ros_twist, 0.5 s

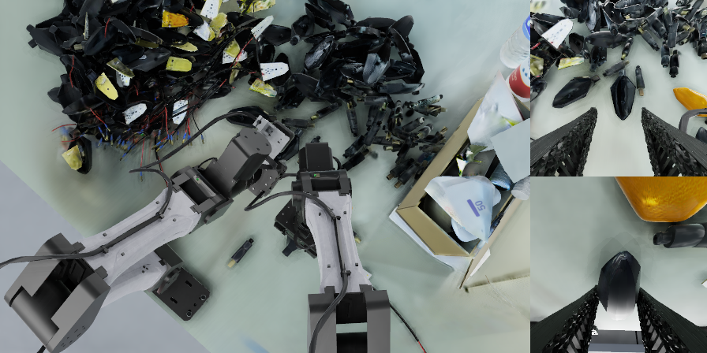R 218 44 17, -22 0 -98, 2 -100 0, 49. L 295 185 69, 66 0 -75, 0 -100 0, 60. Camera 77 6 1052, 18 15 -97, 65 -76 0

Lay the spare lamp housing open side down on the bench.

right_twist: {linear: {x: 0.000, y: 0.000, z: 0.000}, angular: {x: 0.00, y: 0.00, z: 0.00}}
right_gripper: {position: 0.039}
left_twist: {linear: {x: 0.000, y: 0.000, z: 0.000}, angular: {x: 0.00, y: 0.00, z: 0.00}}
left_gripper: {position: 0.060}
